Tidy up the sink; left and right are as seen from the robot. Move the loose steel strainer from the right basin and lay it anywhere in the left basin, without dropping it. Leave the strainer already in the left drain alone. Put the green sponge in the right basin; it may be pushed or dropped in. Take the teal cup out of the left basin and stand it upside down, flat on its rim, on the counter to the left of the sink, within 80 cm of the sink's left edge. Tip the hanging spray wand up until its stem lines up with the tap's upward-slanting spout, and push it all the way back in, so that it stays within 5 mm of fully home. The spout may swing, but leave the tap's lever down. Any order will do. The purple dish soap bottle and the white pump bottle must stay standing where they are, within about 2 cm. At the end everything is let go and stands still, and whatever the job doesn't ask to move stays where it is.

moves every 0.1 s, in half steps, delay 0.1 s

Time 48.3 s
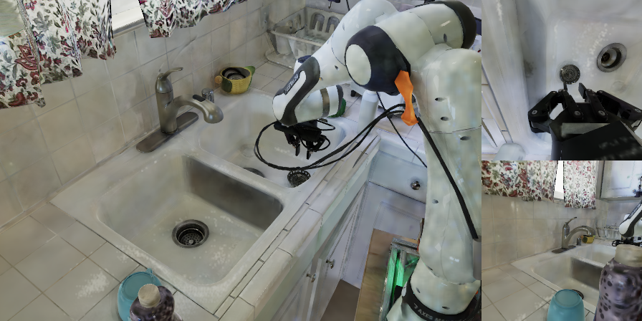C539 R553700505506600508414501550035e571564408

R495542518501510502500
R495536519501508502500
R494530522501506502500
R496528521
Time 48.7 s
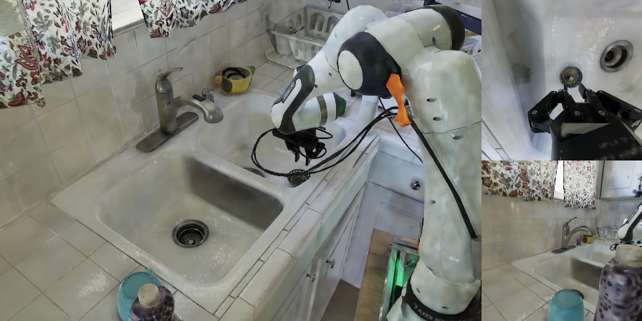C539 R553706504506599508416501554035e569567410

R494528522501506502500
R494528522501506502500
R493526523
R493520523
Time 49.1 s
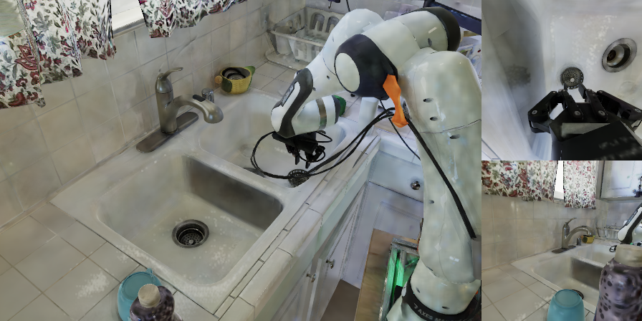C539 R554708504506599508417501556035e568568411

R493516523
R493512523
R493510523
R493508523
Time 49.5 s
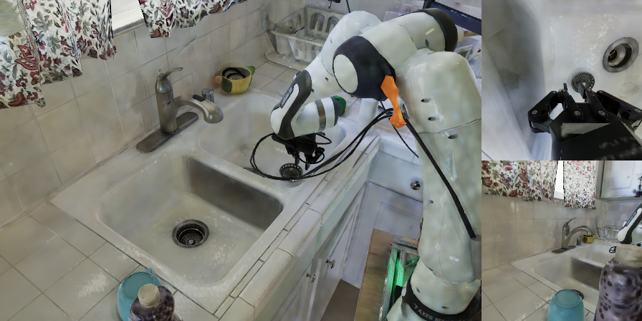C539 R554709504506599508417501556035e568569412

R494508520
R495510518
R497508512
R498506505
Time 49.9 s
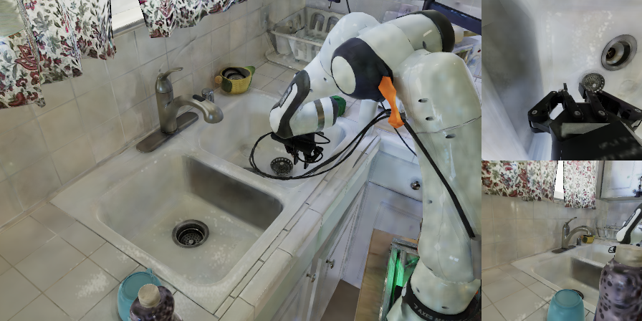C539 R553710507506599509418500557035e567570413

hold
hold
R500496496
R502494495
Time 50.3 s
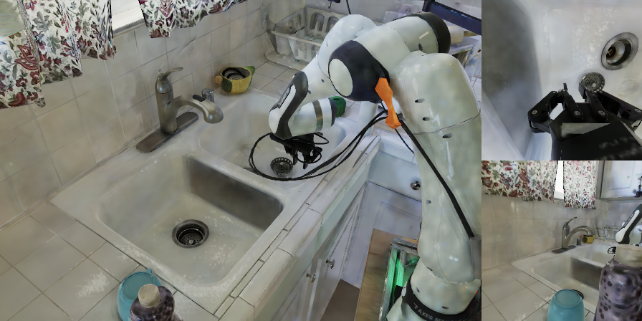C539 R553711508506599509418500557035e567572414

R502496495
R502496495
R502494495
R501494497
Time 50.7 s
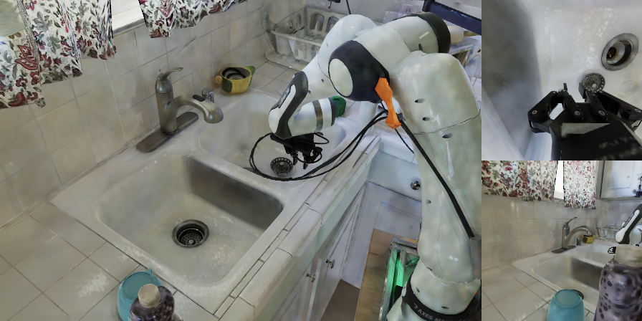C539 R553711507506599508418500557035e567572414

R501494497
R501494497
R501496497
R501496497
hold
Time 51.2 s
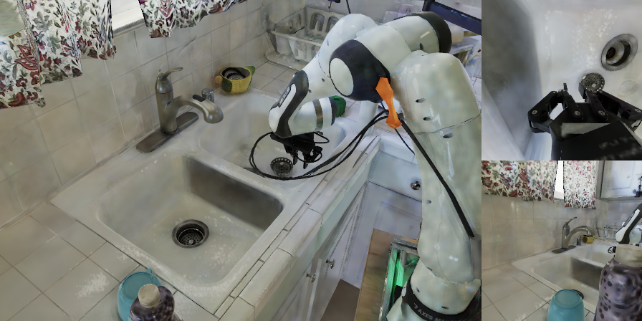C539 R552711507506600508418500557035e567571413

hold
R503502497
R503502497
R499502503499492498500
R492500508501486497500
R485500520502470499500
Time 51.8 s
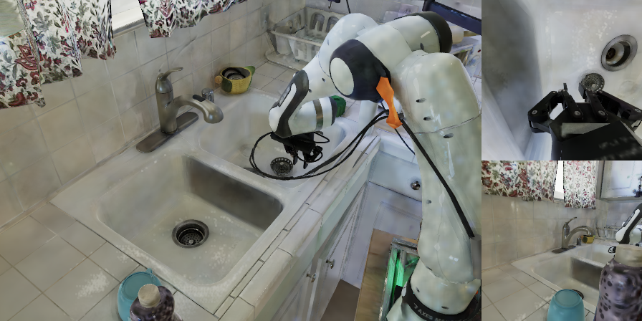C539 R553711507506600508417500555035e567571413

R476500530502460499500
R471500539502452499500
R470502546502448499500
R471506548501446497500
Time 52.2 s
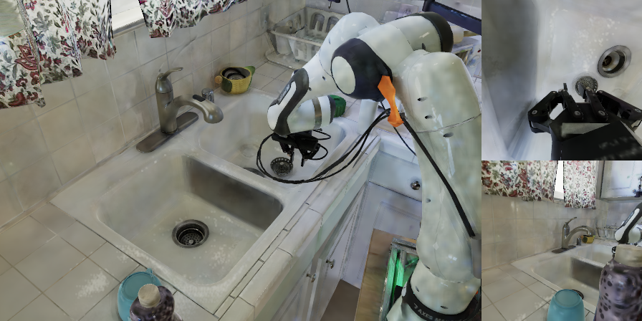C539 R549709509503600509408499538035e568571414

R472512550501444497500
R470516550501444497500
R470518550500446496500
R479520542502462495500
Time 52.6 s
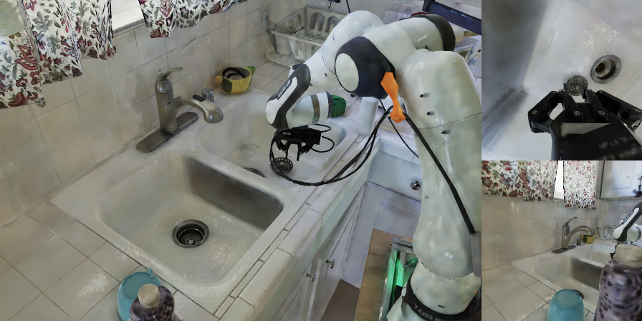C539 R545708514499600510401498511035e570573417

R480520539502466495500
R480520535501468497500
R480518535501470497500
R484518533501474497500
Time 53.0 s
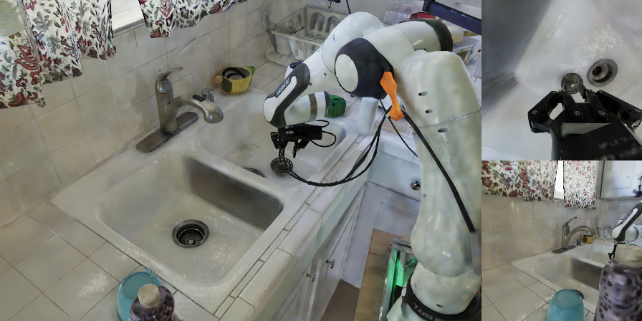C539 R543709518498599510400499493035e571575420

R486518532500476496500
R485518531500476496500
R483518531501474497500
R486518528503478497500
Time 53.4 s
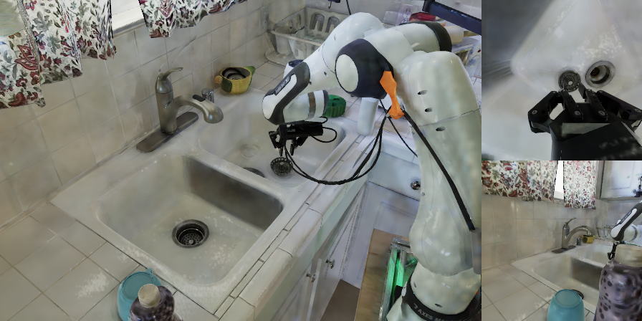C539 R541708520497600509402499481035e572576422

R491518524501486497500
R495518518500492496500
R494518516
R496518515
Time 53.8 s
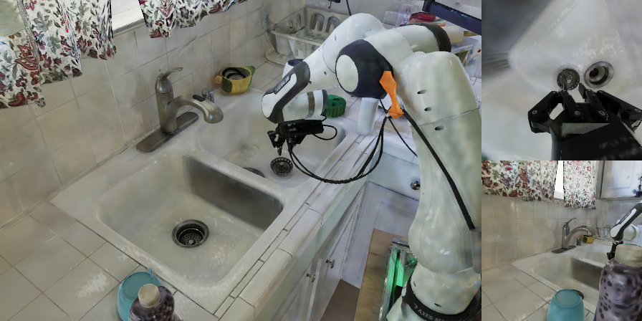C539 R540708521496599509403498475035e573577423

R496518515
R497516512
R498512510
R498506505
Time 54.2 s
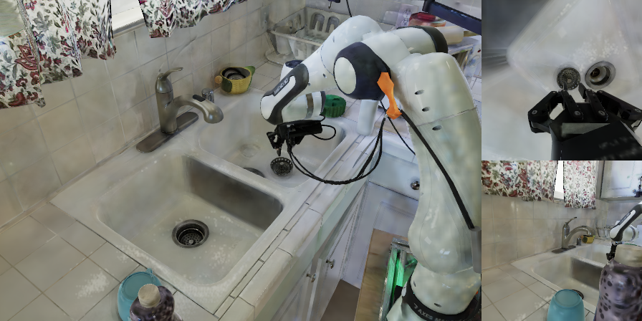C539 R540710523497600509404500473035e572579424

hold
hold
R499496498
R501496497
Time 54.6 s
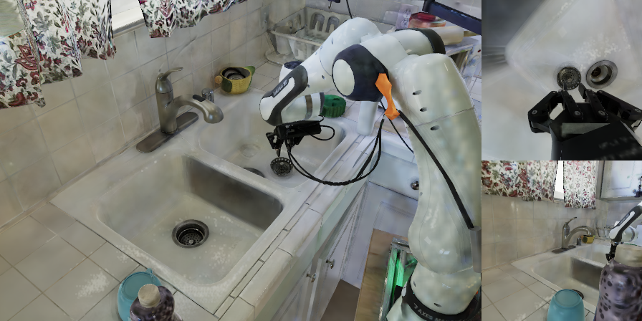C539 R539711524498600510404500473035e572580425

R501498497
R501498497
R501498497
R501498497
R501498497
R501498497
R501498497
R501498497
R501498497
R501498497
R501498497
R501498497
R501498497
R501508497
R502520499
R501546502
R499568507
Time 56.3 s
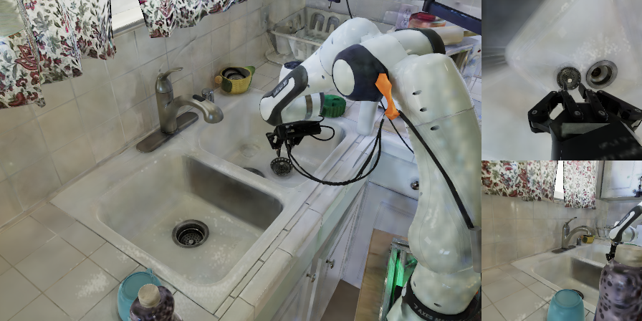C539 R539712523498600509404500474035e572581425

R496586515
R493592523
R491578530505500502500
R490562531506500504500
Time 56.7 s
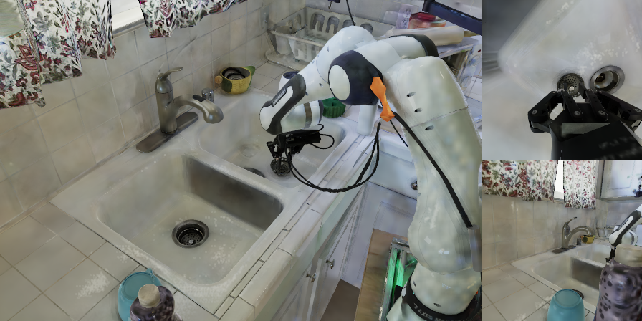C539 R540721521499600507404501474035e571585427

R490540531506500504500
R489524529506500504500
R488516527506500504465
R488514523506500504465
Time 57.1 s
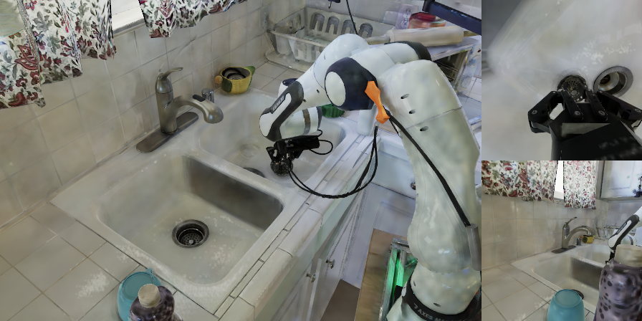C539 R540725522499600507404501474034e570589429

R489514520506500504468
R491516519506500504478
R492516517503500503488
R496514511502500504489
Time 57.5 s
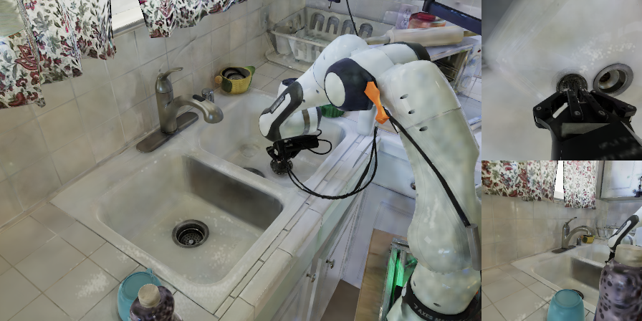C539 R539725524498600509404501473011e570589430

R498514505501500502489
R500514500
R501514497
R500514496
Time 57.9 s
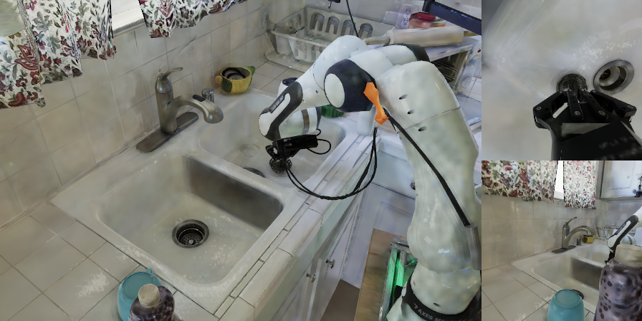C539 R539725526497599510403500474011e570589430

R500514496
R502492495
R502468495
R498422490
R495378483498500501490
R482342460497502499490
R488366453
R484364428494506496490
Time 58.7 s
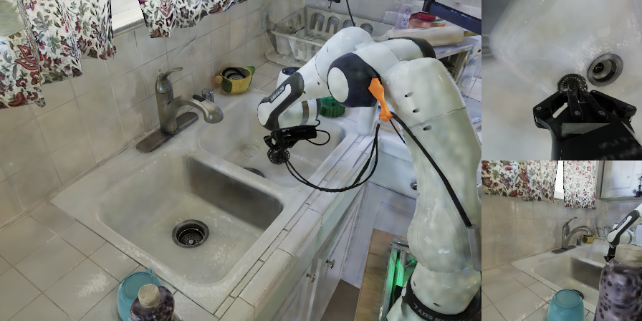C539 R536714528496599512403499474011e571585427

R483368411496508495490
R480360400495510493490
R492390412495508493490
R493384409495508493490
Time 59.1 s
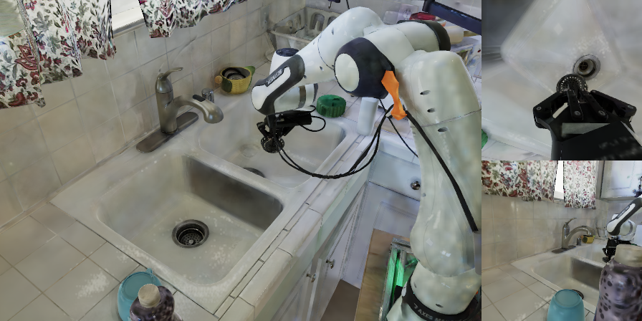C539 R529697521495599512403498477011e571574418

R494378407495508493490
R494374407497510493490
R491370406497510493490
R505404421497508493490
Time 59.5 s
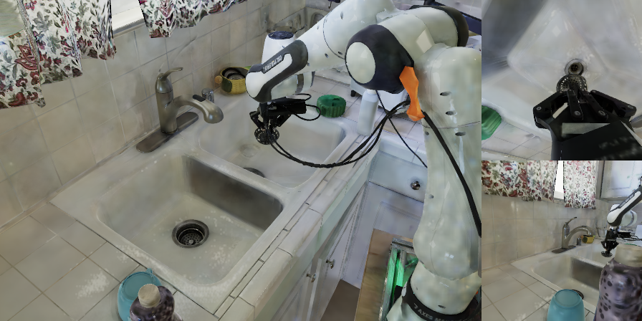C539 R524684514495599511402498479011e572566410

R517440440498504495490
R532470458498504495490
R536486469497504493490
R532490473497502493490
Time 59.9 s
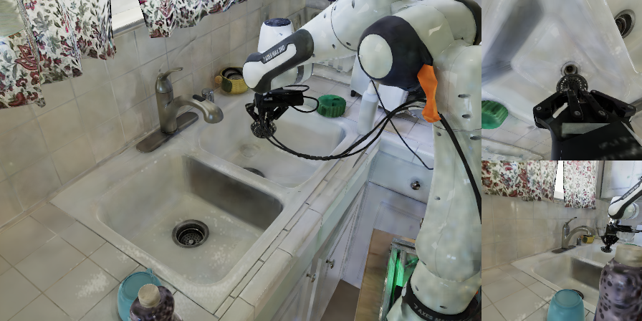C539 R521674508495599511402498481011e574560403

R525486474497502493490
R518484477
R511484480
R505488487
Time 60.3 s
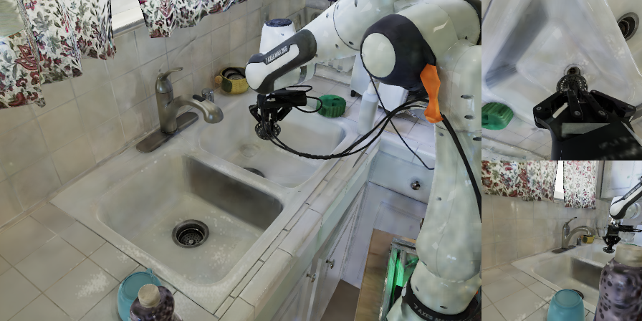C539 R524673506498599510402500482011e575559402

R504494494
hold
R502504504
R498506505
